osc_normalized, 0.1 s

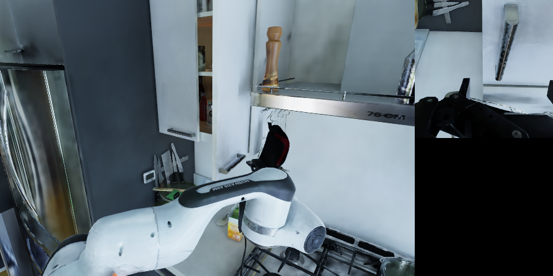R 658 -2 530, 51 86 -2, 1 2 100, 90. Camera 10 -413 912, 70 64 -32, 68 -73 0

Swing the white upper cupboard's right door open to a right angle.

[-0.009, -0.016, 0.002, 0.000, 0.000, 0.000, -1.00]
